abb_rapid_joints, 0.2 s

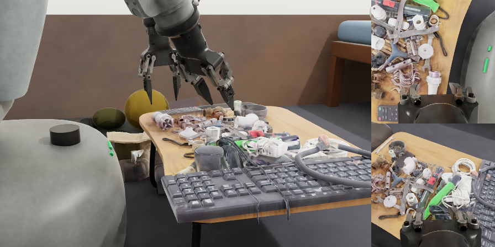R joints -17 22 -37 133 98 -40 45, 392 -132 124, 49 29 -82, 51 -86 0, 51. L joints -55 -58 114 -122 -100 41 -9, 325 110 81, 5 -9 -99, -95 -30 -2, 66. Camera 182 -776 289, 21 93 -29, 98 -22 0
T_ROB_R: MoveAbsJ [-17.0,21.6,-37.5,133.5,97.9,-40.5,44.8], vmax, fine, tool0;
T_ROB_R: g_MoveTo 51.3;
T_ROB_L: MoveAbsJ [-55.2,-57.8,113.6,-121.8,-99.8,40.6,-9.3], vmax, fine, tool0;
T_ROB_L: g_MoveTo 66.2;

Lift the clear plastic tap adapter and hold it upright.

T_ROB_R: MoveAbsJ [-16.8,21.6,-37.6,133.4,98.1,-40.5,44.9], vmax, fine, tool0;
T_ROB_R: g_MoveTo 50.1;
T_ROB_L: MoveAbsJ [-57.0,-65.6,115.1,-118.7,-102.2,41.4,-6.1], vmax, fine, tool0;
T_ROB_L: g_MoveTo 59.8;
